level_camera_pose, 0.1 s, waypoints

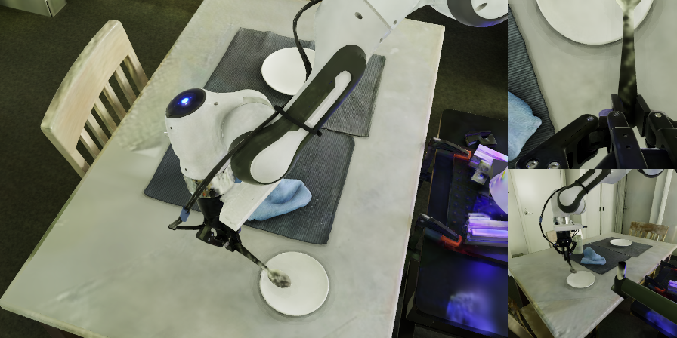R -41 903 531, 19 97 -17, -60 -2 -80, 17. Camera 977, 0 78 62, 100 0 0
R490726383519597483440498420017

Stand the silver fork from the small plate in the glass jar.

R486705398494600507437502423000
